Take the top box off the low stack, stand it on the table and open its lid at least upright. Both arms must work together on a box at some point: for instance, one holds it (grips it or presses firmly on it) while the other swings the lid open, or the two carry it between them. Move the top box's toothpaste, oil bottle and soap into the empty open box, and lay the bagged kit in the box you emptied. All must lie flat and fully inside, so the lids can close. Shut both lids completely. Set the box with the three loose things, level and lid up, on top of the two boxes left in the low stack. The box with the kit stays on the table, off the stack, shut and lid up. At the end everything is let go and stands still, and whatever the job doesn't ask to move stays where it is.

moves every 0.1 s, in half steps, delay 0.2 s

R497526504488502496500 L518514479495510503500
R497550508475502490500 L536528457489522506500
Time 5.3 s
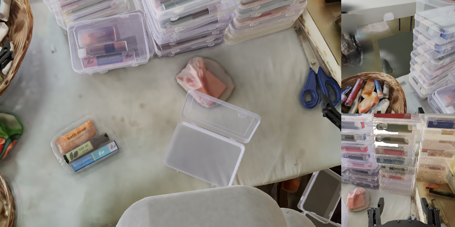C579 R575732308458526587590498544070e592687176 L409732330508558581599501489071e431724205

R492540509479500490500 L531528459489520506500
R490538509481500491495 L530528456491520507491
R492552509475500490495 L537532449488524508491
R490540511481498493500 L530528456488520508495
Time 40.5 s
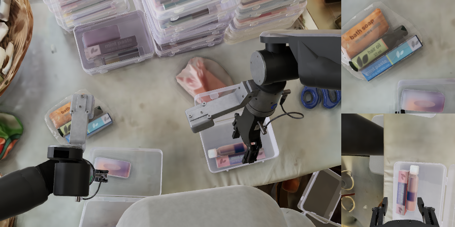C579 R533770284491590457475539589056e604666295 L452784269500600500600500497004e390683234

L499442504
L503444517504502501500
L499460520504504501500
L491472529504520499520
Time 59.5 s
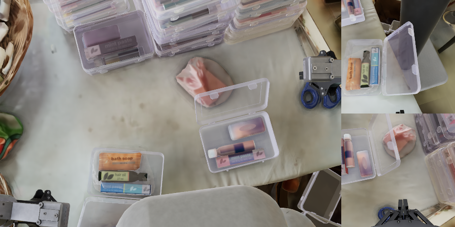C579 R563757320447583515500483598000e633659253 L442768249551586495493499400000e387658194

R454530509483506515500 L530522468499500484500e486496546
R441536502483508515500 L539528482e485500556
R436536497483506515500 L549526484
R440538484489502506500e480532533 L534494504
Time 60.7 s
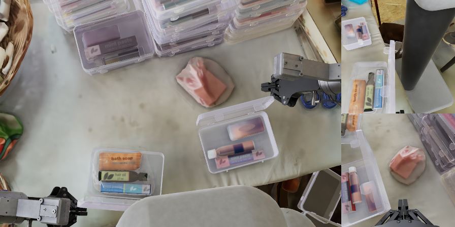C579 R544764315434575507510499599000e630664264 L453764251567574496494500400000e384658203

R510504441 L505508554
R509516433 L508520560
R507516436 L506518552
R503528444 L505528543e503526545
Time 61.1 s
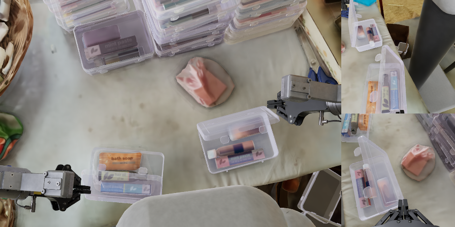C579 R547763304434575508510498599000e633661256 L455763263567574496494500400000e383660212

R503542444 L507540546e506534552
R503538448 L507534532
R500530462 L505528521
R503528472 L503528521
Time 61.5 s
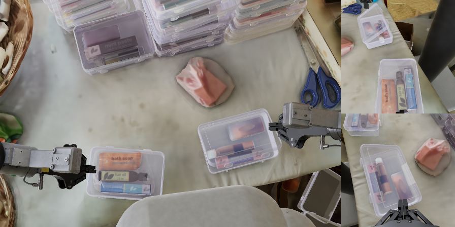C579 R548769294434575508510499599000e633660253 L456769272567575496494500400000e384665223

R503532468 L502530523
R503534468 L502530523
R501506480500498500500 L504502515500500500514
R501478492 L505476505500500502505
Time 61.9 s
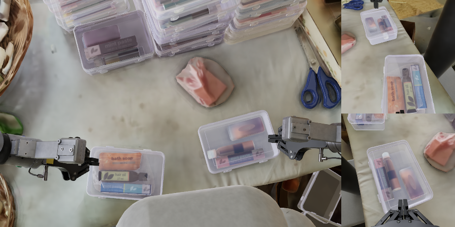C579 R549774289434575508510499599000e633661254 L457775277567574496494500400000e385668229

R500500500 L500500500500500500500
R500500500 L500500500500500500500
R502500490 L495506493
R499496494 L500498500500500502505
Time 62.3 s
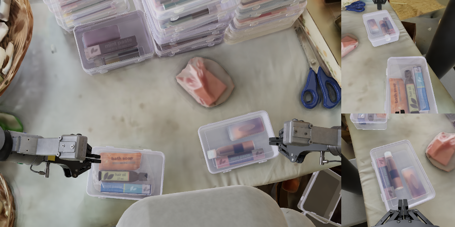C579 R549774288434575508510498600000e633661253 L457774277567574496494500400001e385668230

R498500498 L498498502500500500505
R498500498 L498498502500500500505
L498500502500500500505
L498500502500500500505
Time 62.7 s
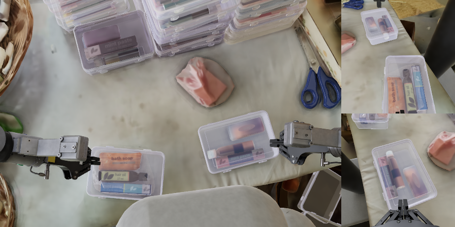C579 R549773287434575508510499600000e633661253 L457774277566575495494499400001e385668230

L498500502500500500505
L500500502500500500505
L500500500500500500505
L500500500500500500505
hold
R500476502507496497500
R501452508517494497500
R501448518523496498500
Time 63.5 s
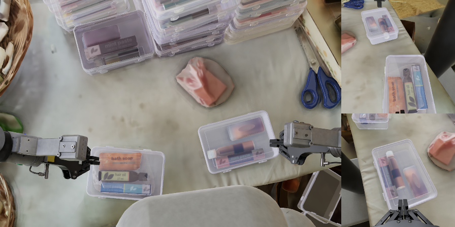C579 R549773287434575507509498600000e633660252 L457774277566575495494499400001e385668230

R507460519523496498500
R515478519525494496500
R523490522527494496500
R529506519527492496500 L504490501500500500506
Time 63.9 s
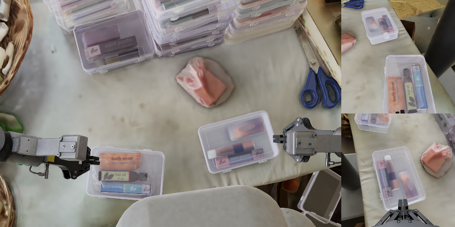C579 R550765289436575516504482598000e635656244 L457774277566575495494499400001e385668230

R536518518529492495500 L506480501500500500506
R536526514525494494500 L534480506502498502540
R533526510519496495500 L560486508501496504540
R529526509517496495500 L578484507500496502533
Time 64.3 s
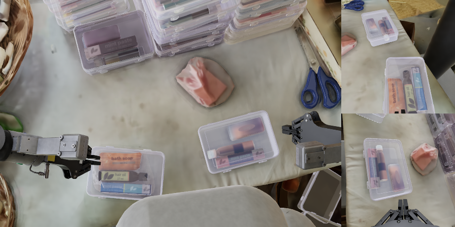C579 R554765294436572527497463593000e635655242 L458772277566575495494499400004e385667229

R518518503509496497500 L548488504500498500514
R512518502511496498500 L548494502501494506505
R513520508521494497500 L560502508500486514500
R516524503519494495500 L575496500498490510500
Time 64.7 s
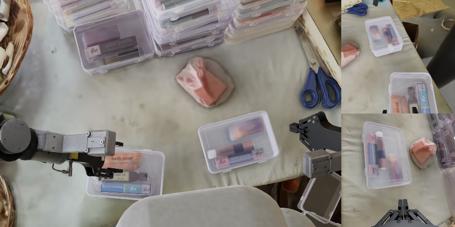C579 R559769296437569535493451587000e635656244 L469770279563578498499499400049e386668233

R508524499513496496500 L573498498498490510500e515532531
R500524498513496496500 L575502500500486512500e520542536
R498524498513496496500 L577500499498486510500
R493524493511496498500 L576508494498490510500
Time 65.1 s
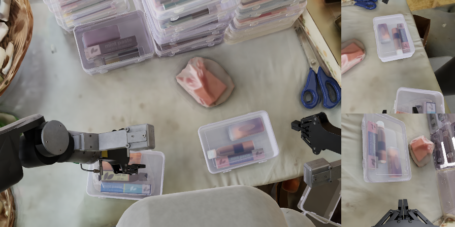C579 R561772298437566541490440580000e634658248 L480770281556583503508499400049e387671238

R485522491512494498500 L573516498500490510500
R483520491511494498500 L570518495499492508500
R491514492505498497500 L543510495
R495512493505498497500 L531514497499496504500
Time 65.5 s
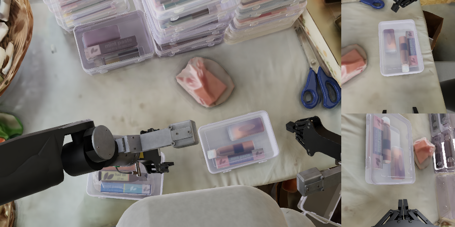C579 R559776298436562546486432572000e633662254 L496773282546588510520500402049e395681249

R491510494506498499500 L526522500499494506500e527540509
R491512494506498499500 L533520495497498504500
R495510495 L525516498499496504500
R497508493502498498500 L518512499
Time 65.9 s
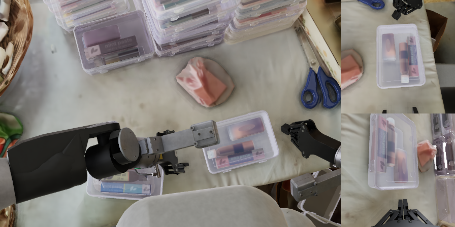C579 R557778297437561548484429569000e632665256 L502775282544589510523500403049e400688252

R498506498504498499500 L517510497
R498508498 L512510498500498502500
R498508498502498498500 L511510498
R498506498e501508494 L511510498498498502500
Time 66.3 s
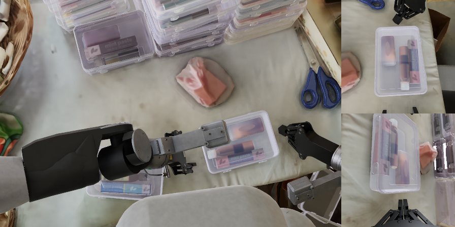C579 R555779296436559549483427566000e631667258 L506778283542590511525501403049e404693254

R498506498502500498500e501508494 L510510500
R503506494 L510506500
R503504494 L505504497
hold
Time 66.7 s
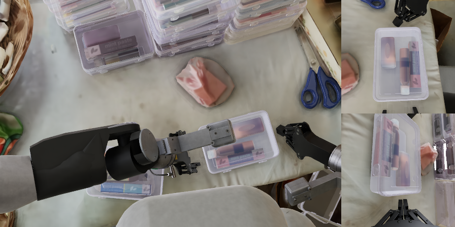C579 R555780296436559550483426565000e631668258 L508779283541591511526500403049e407695255

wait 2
R494514499 L510514500
R486526498 L520526503
R481518495 L524516504
R481504493 L522502504
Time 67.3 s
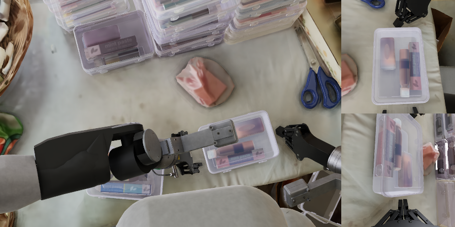C579 R554781296437559550482426565000e631669259 L510781283541591511526500403049e408696256

R479498492 L522496504
R477496490 L522496504
R475490490 L520488503
R475484490 L518482503
